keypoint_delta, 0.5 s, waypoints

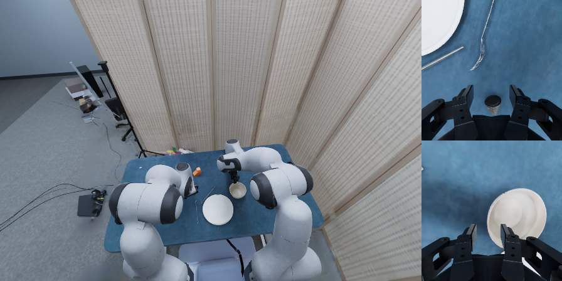R 133 1040 644, 8 98 -19, 36 -21 -91, 35. L -174 1072 545, 0 100 -1, -90 0 -43, 52. Camera 1136, -2 71 71, 100 3 0

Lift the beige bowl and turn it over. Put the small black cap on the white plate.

R500501501501499499501499499 L477503541496501486504501513
